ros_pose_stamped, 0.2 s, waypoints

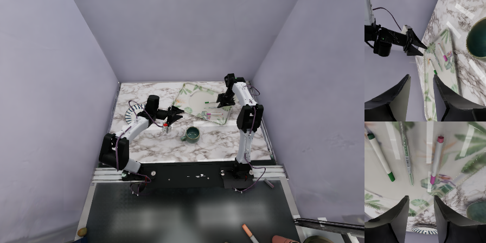R 456 -239 107, 9 2 -100, -100 -4 -9, 37. L 297 36 226, -11 -98 -18, -36 21 -91, 37. Camera -160 42 959, 49 -1 -87, -2 -100 0
right_pose: {position: {x: 0.4561, y: -0.2388, z: 0.1071}, orientation: {x: -0.721, y: 0.691, z: -0.026, w: 0.037}}
right_gripper: {position: 0.0374}
left_pose: {position: {x: 0.2975, y: 0.0359, z: 0.2259}, orientation: {x: 0.106, y: -0.760, z: 0.621, w: 0.162}}
left_gripper: {position: 0.0374}

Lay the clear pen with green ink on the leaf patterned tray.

right_pose: {position: {x: 0.4592, y: -0.2393, z: 0.1364}, orientation: {x: -0.719, y: 0.689, z: -0.052, w: 0.073}}
right_gripper: {position: 0.0380}
left_pose: {position: {x: 0.2973, y: 0.0358, z: 0.2258}, orientation: {x: 0.105, y: -0.760, z: 0.621, w: 0.161}}
left_gripper: {position: 0.0385}
